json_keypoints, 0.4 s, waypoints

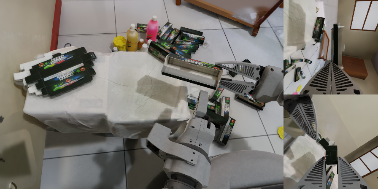R 563 109 494, 49 86 -14, 58 -20 79, 36. L 493 174 493, 83 -50 -23, 27 0 96, 0. Camera 318 392 908, 42 -10 -90, -12 -99 6
{"right": {"points": [504.3, 5.8, 510.6, 546.3, 114.9, 471.6, 579.0, 103.7, 515.5]}, "left": {"points": [393.0, 233.7, 520.9, 495.8, 173.8, 502.7, 490.5, 173.8, 483.4]}}

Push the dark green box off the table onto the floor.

{"right": {"points": [504.9, 4.5, 510.4, 550.1, 112.5, 475.9, 576.7, 103.2, 511.4]}, "left": {"points": [404.2, 224.9, 513.4, 506.7, 164.1, 495.7, 501.4, 164.2, 476.4]}}
